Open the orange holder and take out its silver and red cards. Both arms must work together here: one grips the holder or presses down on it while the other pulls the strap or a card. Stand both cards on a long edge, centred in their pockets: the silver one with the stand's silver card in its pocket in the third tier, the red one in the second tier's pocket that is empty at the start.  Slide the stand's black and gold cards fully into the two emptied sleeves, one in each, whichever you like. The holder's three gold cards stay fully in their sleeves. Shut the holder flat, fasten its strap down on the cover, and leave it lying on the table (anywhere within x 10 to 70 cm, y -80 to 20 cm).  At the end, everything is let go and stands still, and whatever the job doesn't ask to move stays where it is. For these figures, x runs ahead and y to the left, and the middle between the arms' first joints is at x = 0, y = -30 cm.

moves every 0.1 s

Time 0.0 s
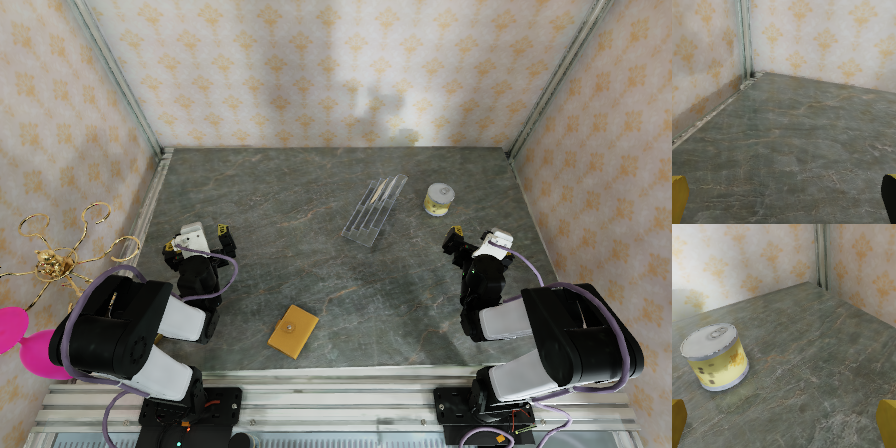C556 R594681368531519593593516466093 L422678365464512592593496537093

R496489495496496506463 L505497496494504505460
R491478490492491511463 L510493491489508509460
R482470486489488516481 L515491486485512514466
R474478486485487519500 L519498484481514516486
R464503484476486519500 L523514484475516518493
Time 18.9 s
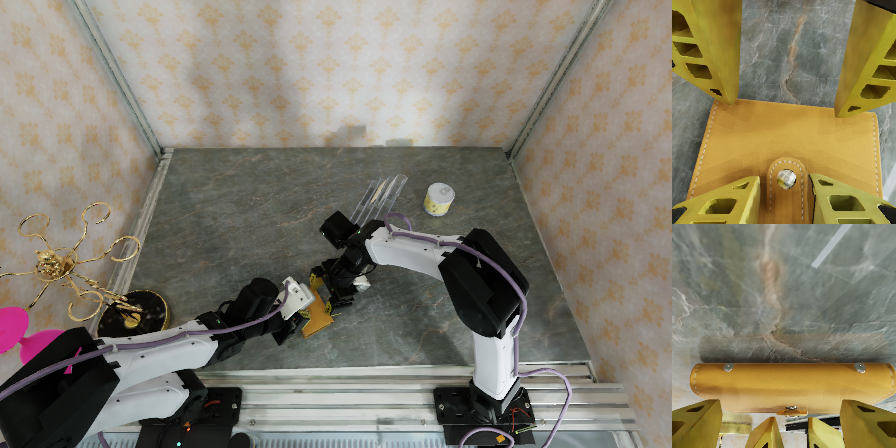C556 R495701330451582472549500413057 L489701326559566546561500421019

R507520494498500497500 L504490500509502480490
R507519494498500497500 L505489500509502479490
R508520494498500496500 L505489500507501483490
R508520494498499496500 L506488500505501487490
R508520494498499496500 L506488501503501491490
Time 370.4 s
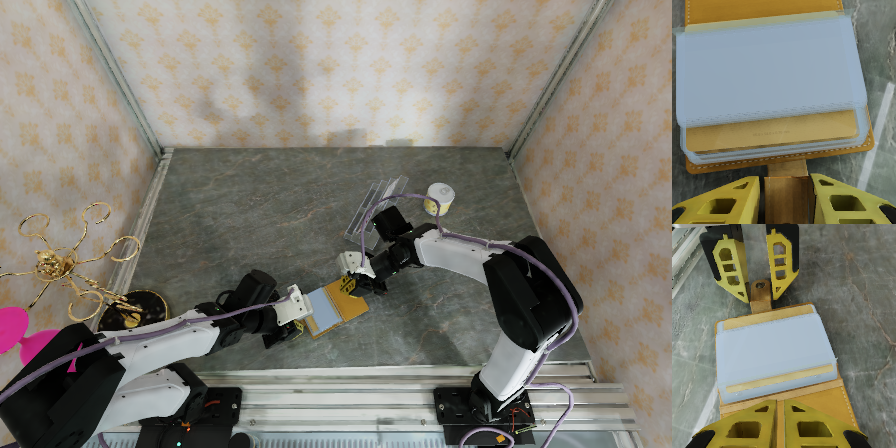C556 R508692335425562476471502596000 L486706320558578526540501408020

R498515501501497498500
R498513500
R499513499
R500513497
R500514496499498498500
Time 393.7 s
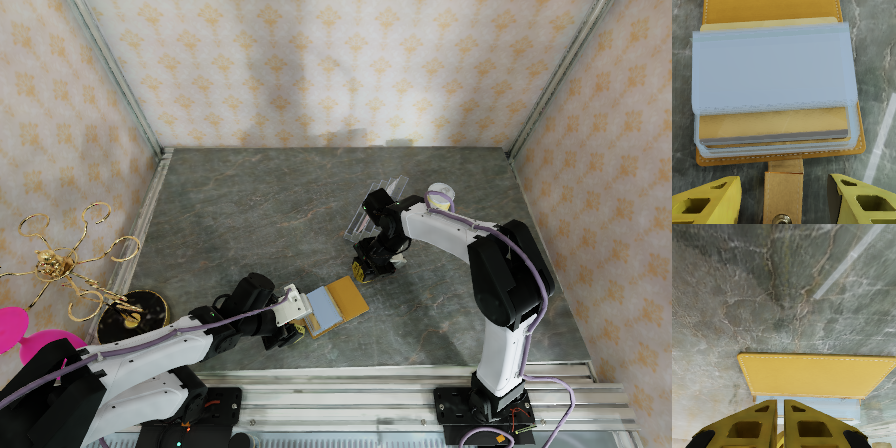C556 R518699344457588478549503413000 L485703320558576530544502410039

R527512489496500495500 L501495501499505501500
R527513491496500494500 L501496501499505502500
R526514491496500494500 L501495501499505501500
R523512492497500494500 L502493502499504500500
R523511492497500494500 L503491502500503499500
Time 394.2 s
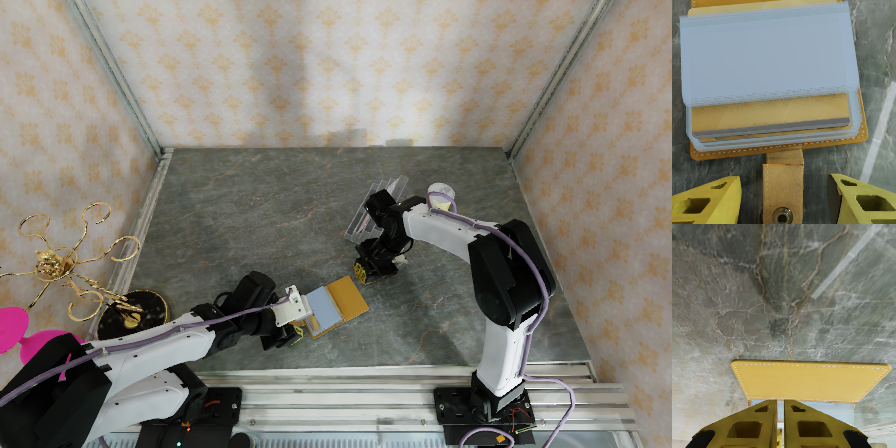C556 R520699343457588478550502413000 L484704319556579527542502409039

R523512492497501494500 L504491502500503498500
R523512491497501494500 L504491502500503498500
R523511491496501494500 L504491503500503498500
R519507494498500495500 L503492502
R513503497499500496500 L502495501
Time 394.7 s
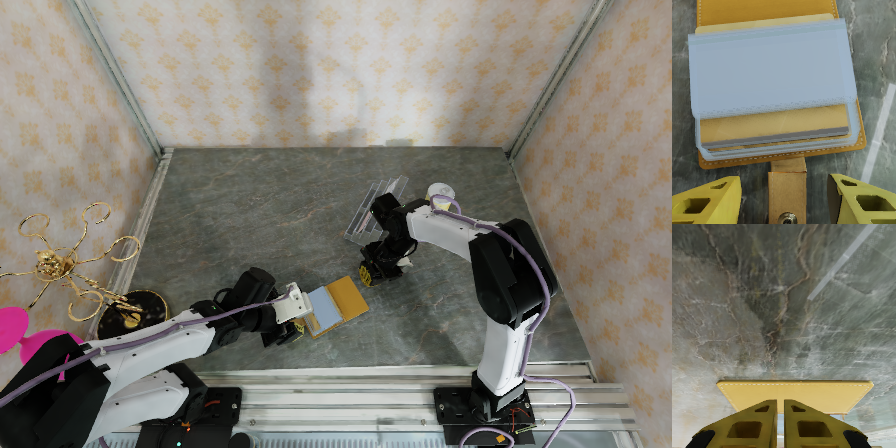C556 R523702343458588476549500413000 L485702320557578526540502408039

R510502495499499496500
R507501495499500497500
R505499497
R503498499
R501497501
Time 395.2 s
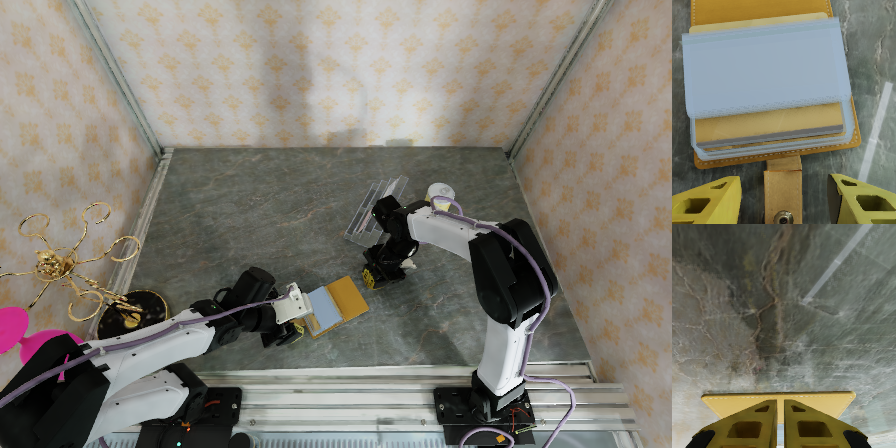C556 R525703341461589475550497413000 L485702320557578525539501408039

R500497501
R499497501
R499497501
R499497501
hold
hold
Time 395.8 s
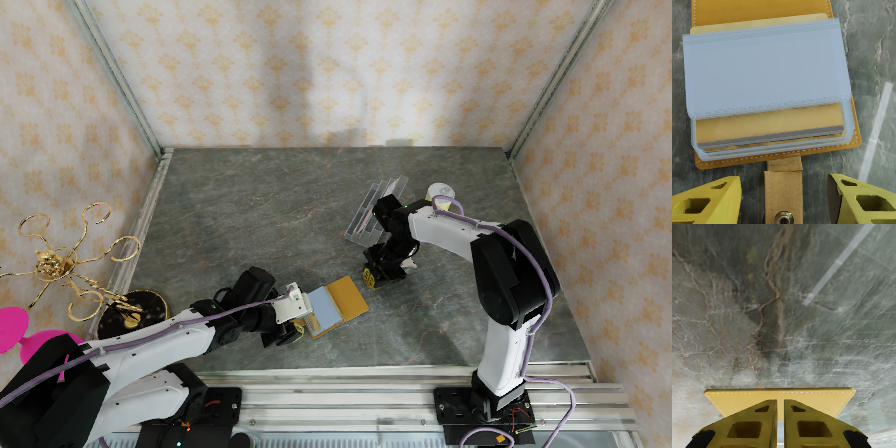C556 R525702341461589475550497413000 L485702320558578525539501408039

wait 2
L500502501500499500491
L500505501500499500491
L500506501500499500494
L500509501
L500512501
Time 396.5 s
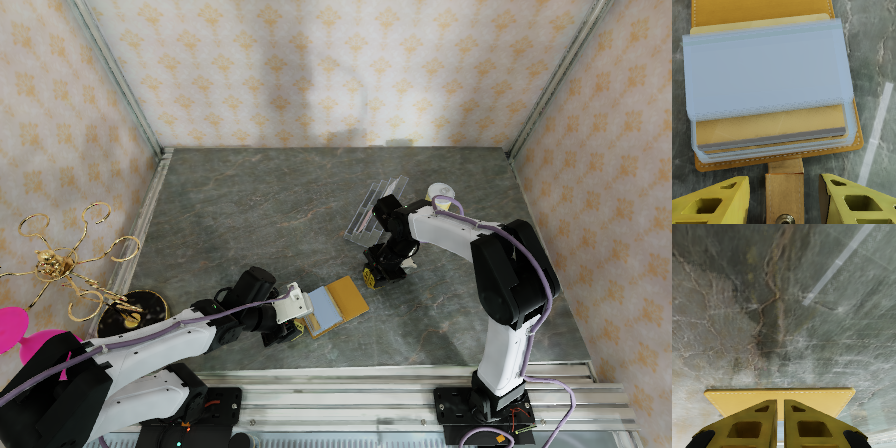C556 R525702341461589475550497413000 L486703320558578525539501408030

L500512500
L498510498
L497509497
L496510496
L496510495
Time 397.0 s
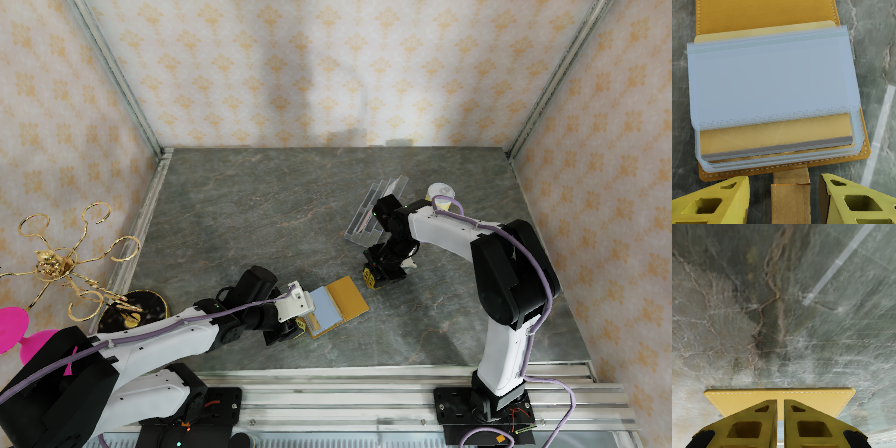C556 R525702341461589475550497413000 L486703321558577526539502408030

L496511495
L496509496
L498505498
hold
hold
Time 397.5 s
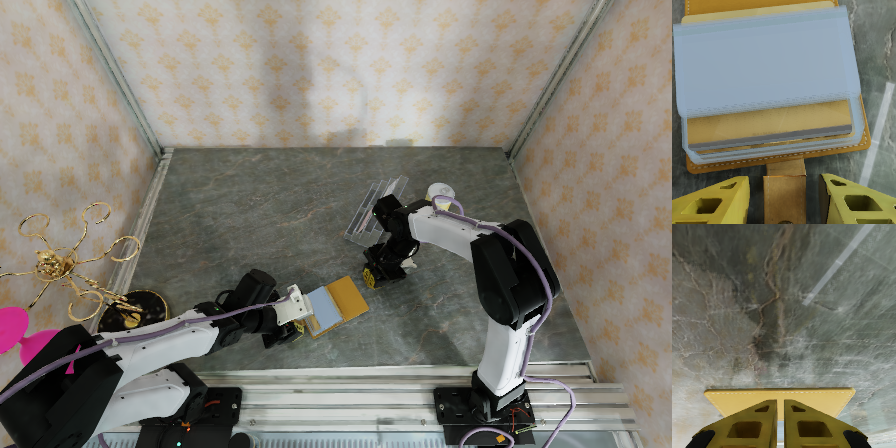C556 R525702341461589475549497413000 L486705320558577526539501408030

hold
L499502500
hold
L499501500500500501479
L499500500500500500479
